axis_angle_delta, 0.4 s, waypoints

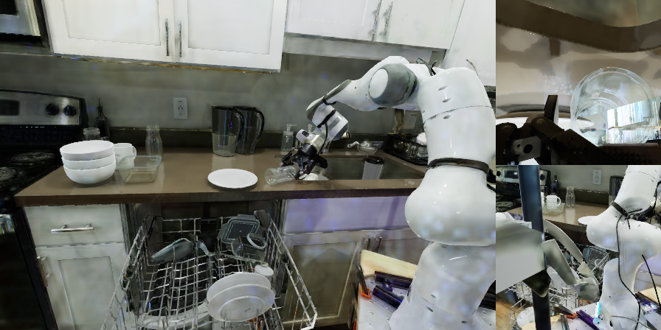R 473 -383 25, 38 67 -64, -87 49 0, 85. Camera 224 551 390, 40 -86 -33, -90 -44 6

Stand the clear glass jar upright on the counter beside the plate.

position: 0.8 1.7 1.2; rotation: -0.87 0.49 0.00 27.7
